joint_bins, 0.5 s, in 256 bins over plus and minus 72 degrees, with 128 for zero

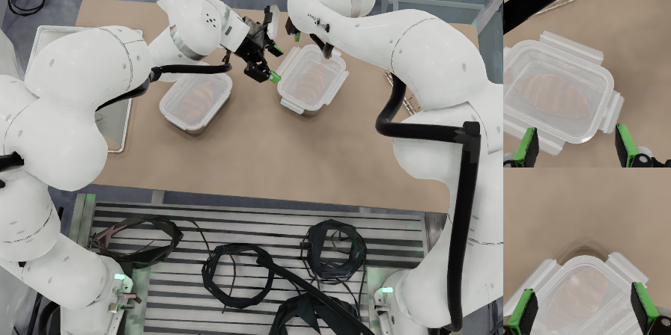R joints 28 25 -5 -91 2 121 9, 640 -128 115, 7 2 -100, 27 -96 0, 81. L joints -29 14 -3 -112 -60 132 102, 515 -38 146, -5 -72 -69, -100 6 1, 68. Camera -149 10 1114, 37 1 -93, 5 -100 1

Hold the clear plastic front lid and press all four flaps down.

128 130 128 128 128 129 128 255 130 130 127 129 121 126 135 214
